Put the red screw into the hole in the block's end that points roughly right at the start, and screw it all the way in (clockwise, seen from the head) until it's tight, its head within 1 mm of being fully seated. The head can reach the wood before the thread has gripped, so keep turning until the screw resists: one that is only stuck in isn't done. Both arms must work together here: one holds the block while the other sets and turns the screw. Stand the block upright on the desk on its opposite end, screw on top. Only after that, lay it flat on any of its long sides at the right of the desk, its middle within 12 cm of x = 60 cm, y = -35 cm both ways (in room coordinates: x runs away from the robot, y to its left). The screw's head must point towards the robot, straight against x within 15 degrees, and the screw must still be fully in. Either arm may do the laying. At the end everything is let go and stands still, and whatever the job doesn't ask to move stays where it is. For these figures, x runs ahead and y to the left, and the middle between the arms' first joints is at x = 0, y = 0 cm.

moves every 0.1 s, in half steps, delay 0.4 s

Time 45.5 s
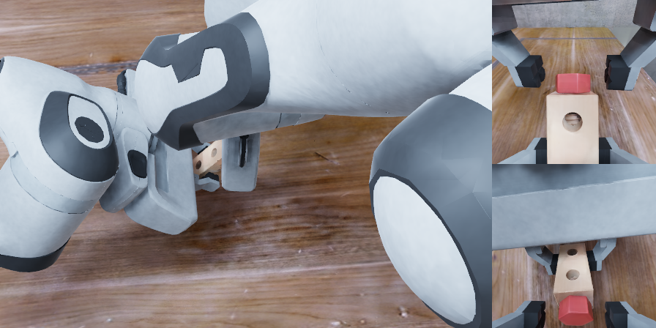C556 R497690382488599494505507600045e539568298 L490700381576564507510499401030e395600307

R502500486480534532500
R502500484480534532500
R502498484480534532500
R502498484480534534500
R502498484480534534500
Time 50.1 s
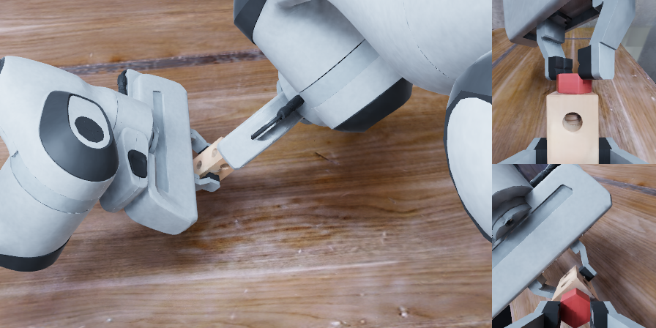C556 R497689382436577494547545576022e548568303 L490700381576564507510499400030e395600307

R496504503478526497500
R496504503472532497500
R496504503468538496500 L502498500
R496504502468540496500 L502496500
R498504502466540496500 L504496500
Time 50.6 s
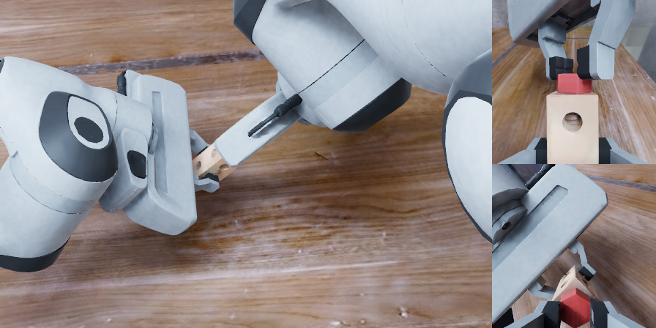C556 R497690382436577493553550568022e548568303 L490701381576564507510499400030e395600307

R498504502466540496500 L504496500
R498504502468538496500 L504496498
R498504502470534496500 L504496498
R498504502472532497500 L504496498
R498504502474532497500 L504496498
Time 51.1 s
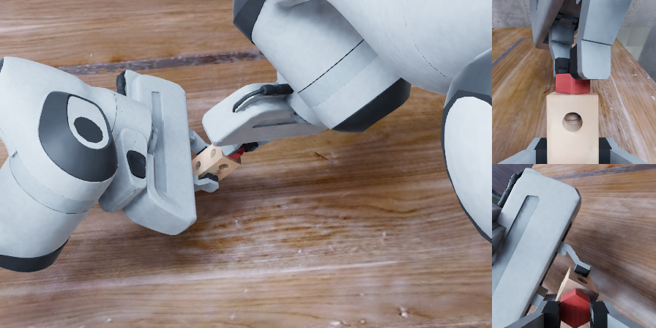C556 R497690382436576493567560544022e548568303 L490701382576564507510499400030e395600307

R498504502474532497500 L502496498
R498504502474530495500 L502498498
R498504502474530495500 L502498498
R498504502474530495500
R498506502474530495500
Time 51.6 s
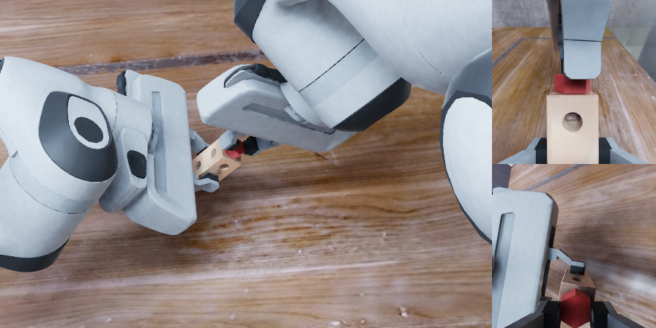C556 R497690382435576493574565517022e548568303 L490701382576564507510499400030e395600307

R498506502474530495500
R498506502474532495500
R498506502474532495500
R498506500474532495500
R498506500474532495500
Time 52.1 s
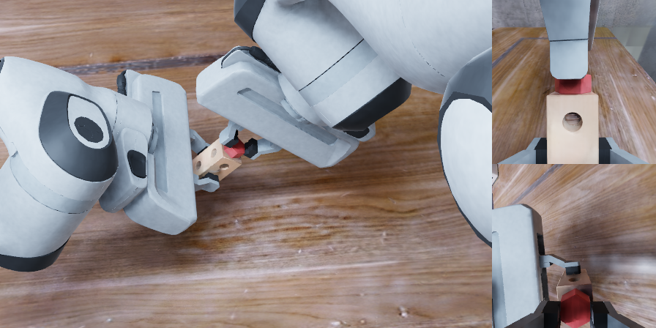C556 R497690382435576493576564491022e547569303 L490701382576564507510499400030e395600307

R500500500500500500500
R500500500500500500500
hold
hold
hold
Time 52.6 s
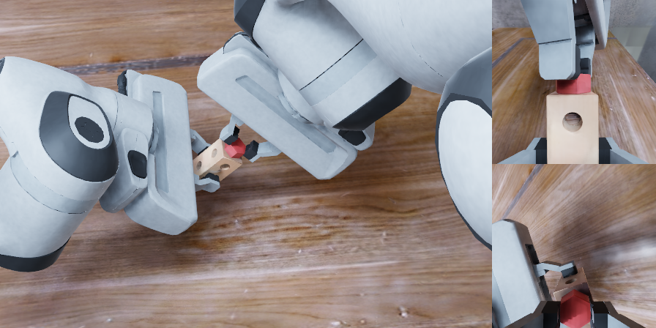C556 R497690382436576493575561472022e547569303 L490701381576564507510499400030e395600307

L500498500500500500532
L500498500500500500532
L500498500500500500531
L492506499500500502511
L484514498
R502496502 L484516500
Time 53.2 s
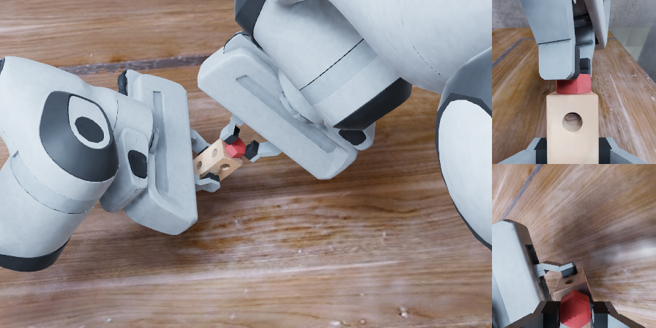C556 R497690382436576493575561473022e547569303 L492699381577564507509500400056e396600307

R502496502 L486514500
R508498503502500498500 L470492498
R512498501502500496500 L456470497
R522502501501500492500 L436450492500500504500
R530504500501498488500 L424436483499502508500e470442430
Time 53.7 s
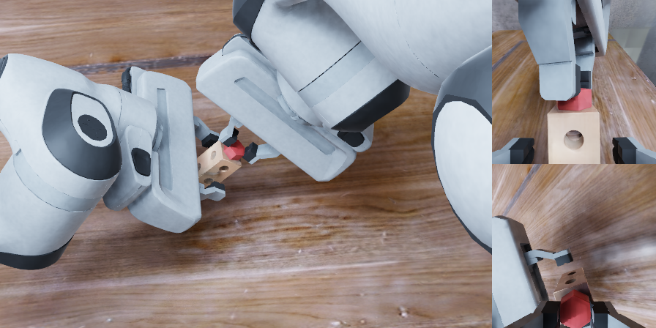C556 R497690382436576493575561473022e547569303 L491700381577564507509499400061e395599306

R536506498502498482500 L416430476499504510500e473432420
R533506496502498484500 L436446476497504510500
R545508495503498476500 L437450470496504516500
R559512495504500470500 L437454468496504520500
R571514495504500464500 L432448464495504524500
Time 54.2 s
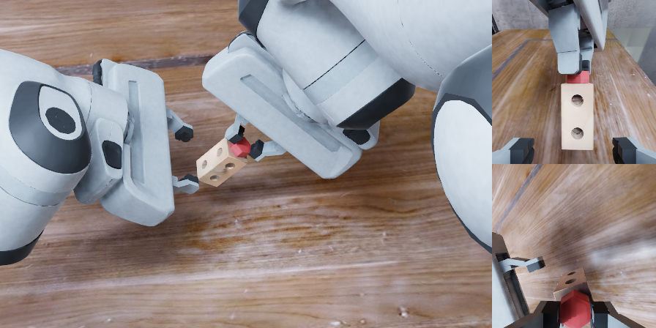C556 R500690383437578494576559473022e547569303 L481694382575565509511501401061e392594300

R560508491504500470500 L443456469495504522500
R570508490506500466500 L438456466495504526500
R582508490507500463500 L434458466495504528500
R576506489506500465500 L443464469495502524500e539438444
R582506488507500463500 L451468472493502521500
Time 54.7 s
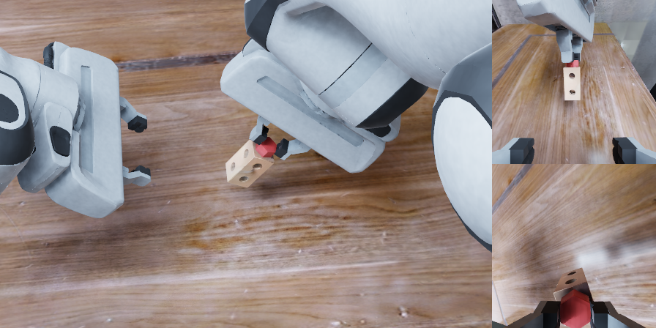C556 R509693384448585494583549474022e547569303 L468686379570571508511501401061e392584289

R588506489507500461500 L461474475494502519500
R574504489506500465500 L474480479494504513500
R578504489507500463500 L486486484497504510500
R582506490507498461500 L495490487497502506500
R572506491508498467500 L501492490
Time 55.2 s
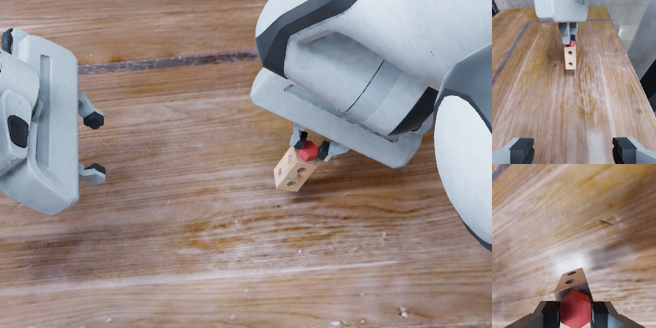C556 R523696385466594495591531474022e547568302 L457680375560579507511501401061e396575280

R565510492508498469500 L505494493
R557514493507498473500 L505494495
R551516494507498475500 L504492497
R535514494506498481500 L502492496
R523520495506498485500 L500494498
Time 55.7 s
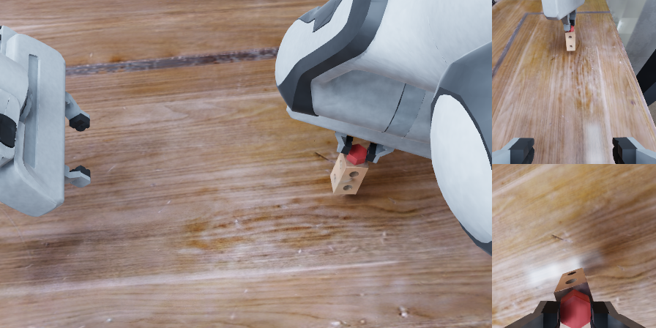C556 R537699385486599497596512475022e547568302 L455679374558582507511501401061e399572278

R515524496505498489500
R512528497505498489500
R512528497505498491500
R510520499505498491500
R506520499505498493500
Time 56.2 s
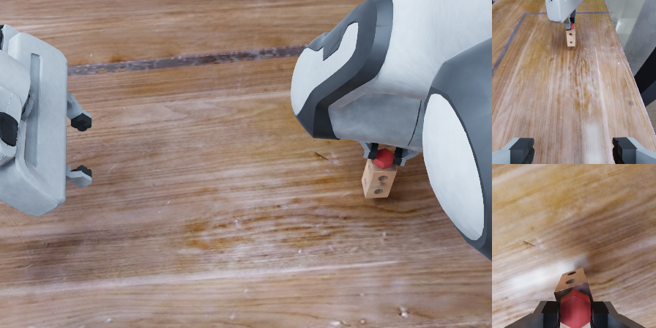C556 R543701384496600498597504475022e546569302 L456678373557582506510500401061e399571277

R504518500505498495500
R502518500505498495500
R500516500505498495500
R498516500504498497500
R496512502504498497500
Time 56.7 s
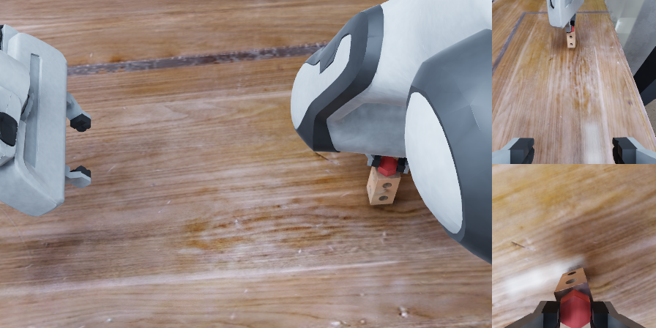C556 R545705384498600498597501475022e544570304 L456678373557582506510500400061e399571277

R496510502504498497500
R494506503506498499500
R494506503506498499500
R494506501504498498500
R494506501
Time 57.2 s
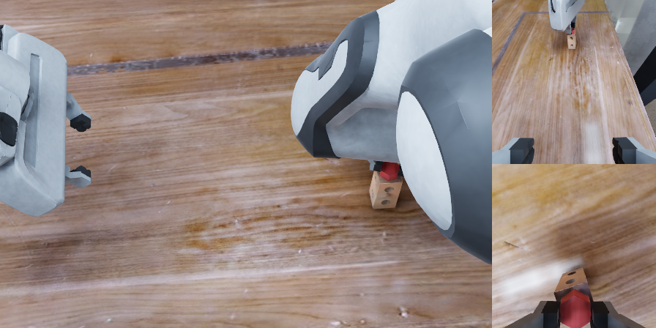C556 R546706384499600498597500475022e544571305 L456678373557582506510500400061e399571277

R496506500
R498506498
R502506496
R504506497
R505506495500500498537
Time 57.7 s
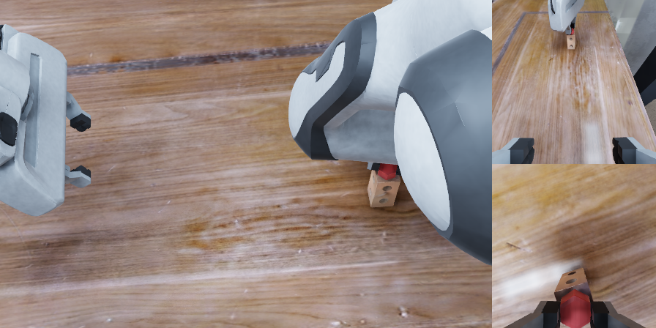C556 R545706385499600499597500475022e544571305 L456678373557582506510500400061e399571277

R505504495500500498537
R505504495500500498527
R502500498500500498505
R502496500
R500494502
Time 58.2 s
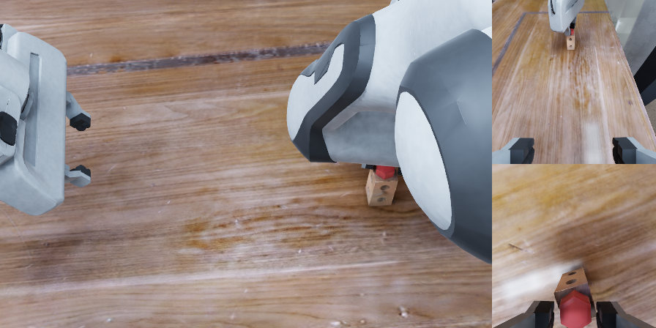C556 R545707384500600500597500475056e544571306 L456678373557582506510500400061e399571277

R500496502
R500496500
R500496500
R500496500488496503500
R500498500477492503500
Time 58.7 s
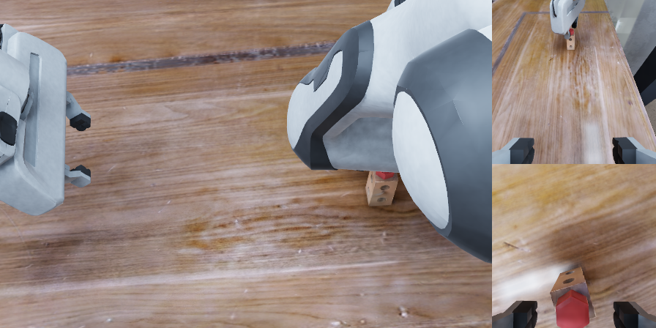C556 R545707384501600500597499475057e544572306 L456678373557582506510500400061e399571277

R500502498457486505500
R500504502441482507500
R499510508433478508500
R499516512429476507500
R496524514427474507500
R494530515425474507500
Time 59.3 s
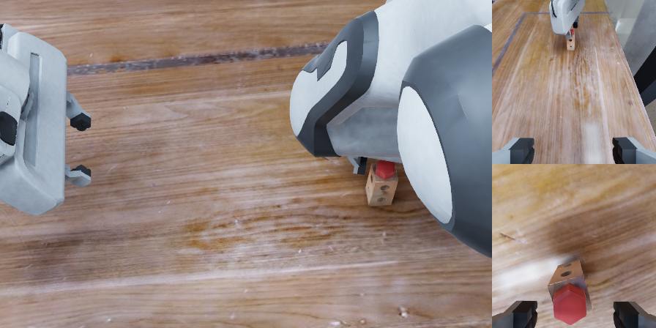C556 R545706382499598480598497480057e545574309 L456678373557582506510500400061e399571277

R492536515424472509500
R492538517424472509500
R492540519430474510500
R492538519436478510500
R492532519448482510500
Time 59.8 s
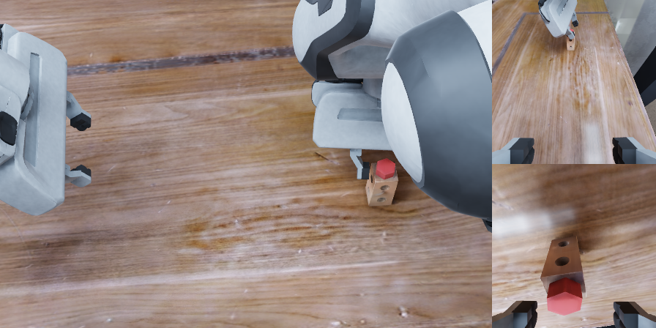C556 R546707380502580440600493494057e545586321 L456678373557582506510500400061e399571277

R492526519459484509500
R492516519469488508500
R490508517477490509500
R488502513485492510500
R489498511489494509500
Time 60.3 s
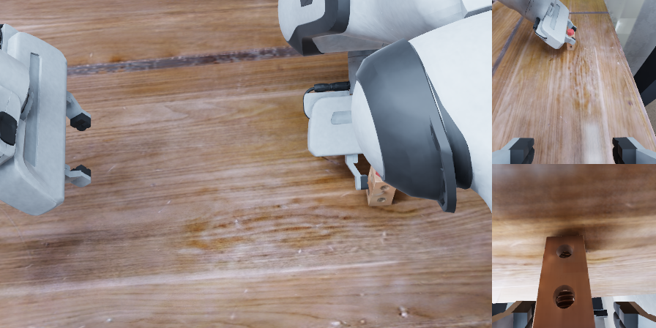C556 R546713381507557418600495505057e545604333 L456678373557582506510500400061e399571277

R489496507491494509500
R489496505493494507500
R490496503493494507500
R492498503495496507500
R494500501495498505500
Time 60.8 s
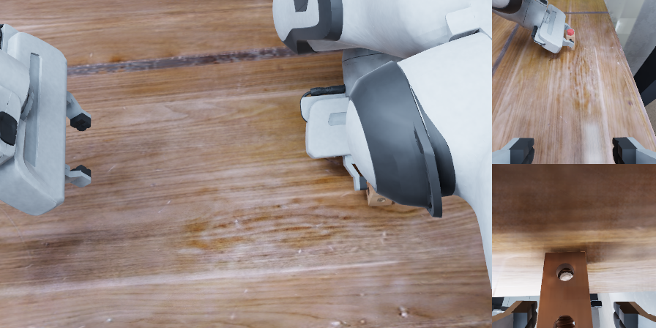C556 R546714382508552415600496507057e545612336 L456678373557582506510500400061e399571277

hold
hold
hold
hold
R498498500502502500460
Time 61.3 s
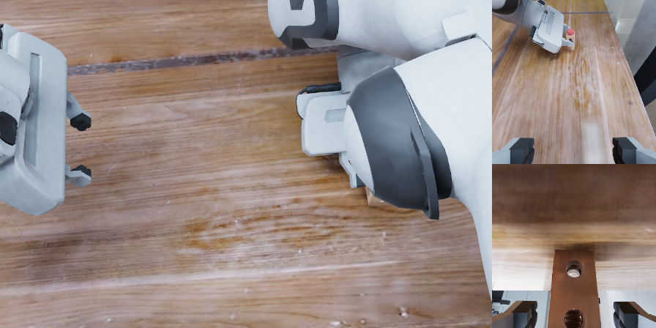C556 R545713383509550414599500510057e545613336 L456678373557582506510500400061e399571277

R498498500502502500460
R498498500500502500460
R498498500500502500472
R498498500500502500471
R498498500500502500471
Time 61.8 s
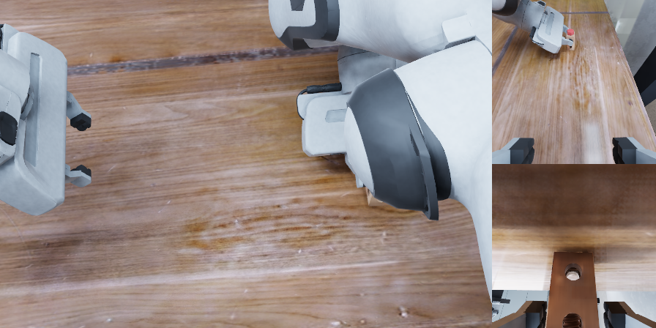C556 R545714383509550414599500510030e545614337 L456678373557582506510500400061e399571277

R498486500510502501490
R498474500520502502490
R502464504536502502490
R506454503548500504490
R514458502554500505490
R522466501556500505490
R532482500558500503490
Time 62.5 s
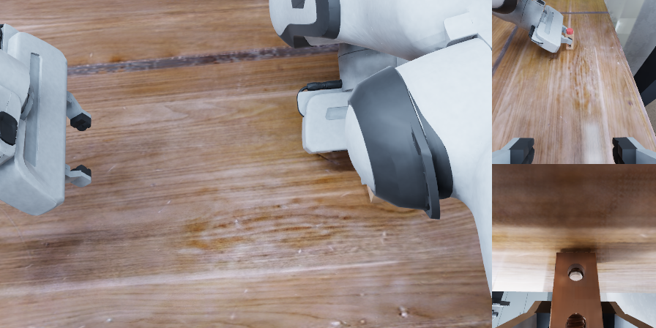C556 R545713386508557418600500510030e545608334 L456678373557582506510500400061e399571277

R538494501558498505490
R542502503558498505490
R542504505558498505490
R539502507558498505490
R537502507558498505490
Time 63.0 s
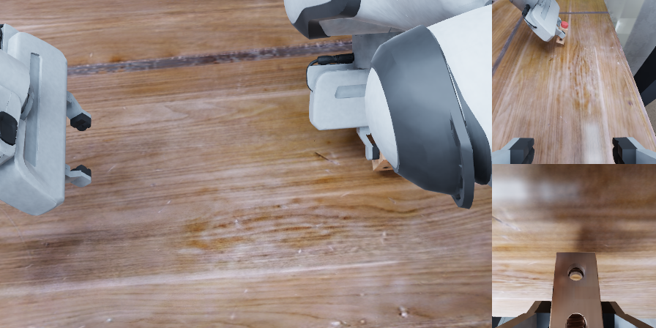C556 R548709392505580440600500508030e547594328 L456678373557582506510500400061e399571277

R535500508558498505490
R535500508558496507490
R537498511558496507490
R539498511558498507490
R537498513558498507490
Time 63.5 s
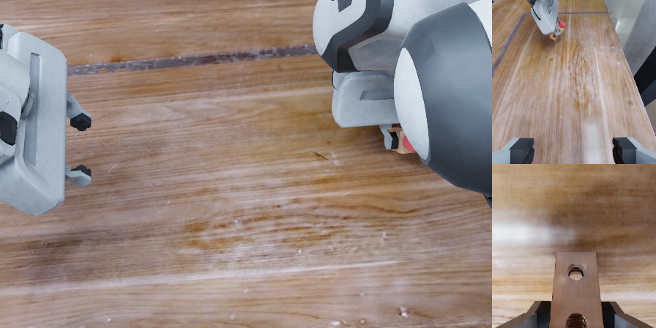C556 R556712399503597476600499508030e549585322 L456678373557582506510500400061e399571277

R535498512556498505490
R535500514556496505490
R535500514556496505490
R533506512552496502490
R533514510546498500490
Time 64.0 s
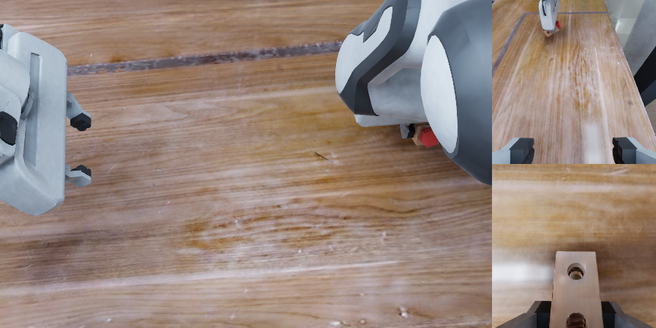C556 R562714405499600508600500508030e554582321 L456678373557582506510500400061e399571277

R524526503536498498490
R514532500529498497490
R504532497520496498490
R498524496515494496490
R495520495513494495490
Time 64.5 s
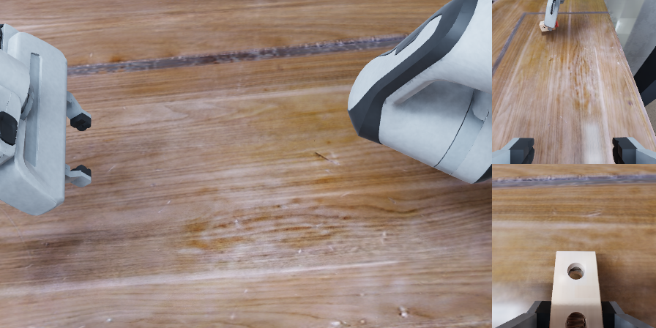C556 R567715410495592538600502508030e568585324 L456678373557582506510500400061e399571277

R495518495513494495490
R495518495511494495490
R497518496510494497490
R499516494508494497490
R498512496506496497490
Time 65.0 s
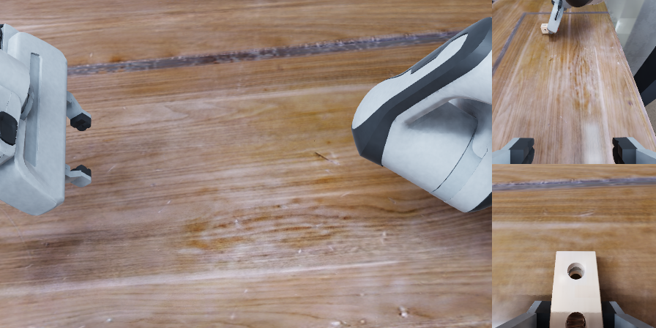C556 R568719410495589546600502507030e577591327 L456678373557582506510500400061e399571277

R498508496507496495490
R496504498507496495490
R494502497505494495490
R494504497504494497490
R495504495504494497490
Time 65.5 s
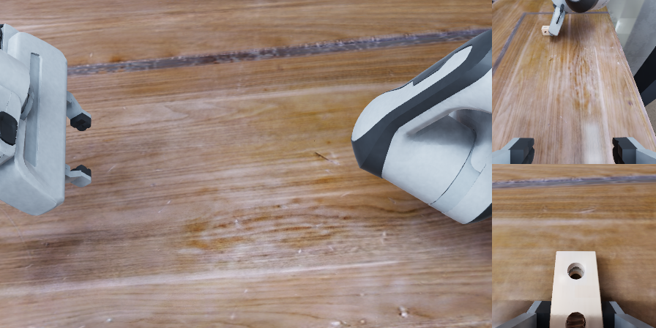C556 R568721409495588548600502507030e579593328 L456678373557582506510500400061e399571277

R497504496
R499502494
R501502494
R501502494
R501502494
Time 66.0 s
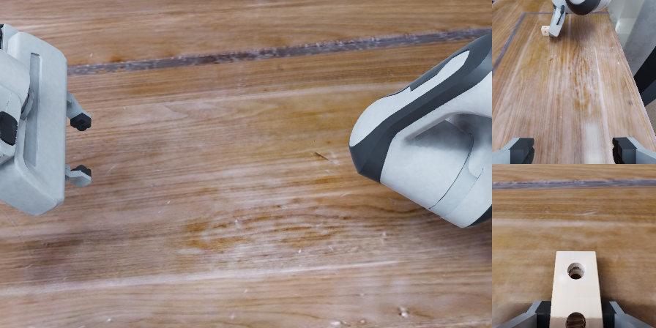C556 R567721410495586550600500509030e580594328 L456678373557582506510500400061e399571277

R503502494
R503502494
R501502494
R500502496
R500502496
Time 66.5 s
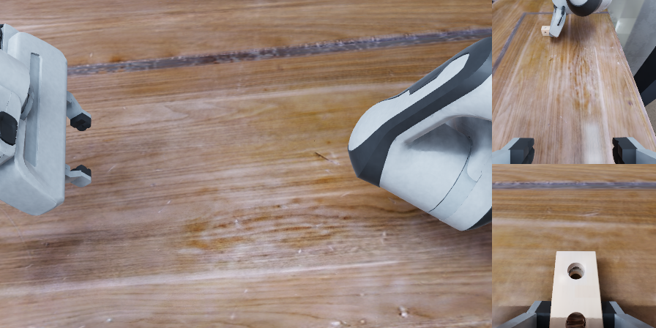C556 R567721410495586550600500510030e580594329 L456678373557582506510500400061e399571277

R500502496
R500502496
R500502496
R500502496498502500526
R500502496498502500526
R500502496498502500526
R502498502500502500507
R505494511
R503492510
